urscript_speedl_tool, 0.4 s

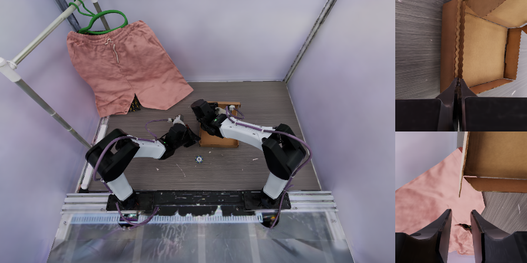R 1 681 530, 3 48 88, 8 87 -48, 22. L -9 808 423, 52 55 66, 71 -70 2, 0. Camera 855, -1 87 49, 100 1 0

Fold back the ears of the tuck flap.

speedl(in_tool([-0.002, -0.002, 0.042, 0.01, 0.01, 0.01]), a=5) # right
rq_move(193) # right
speedl(in_tool([0.000, 0.000, 0.000, 0.00, 0.00, 0.00]), a=5) # left
rq_move(255) # left
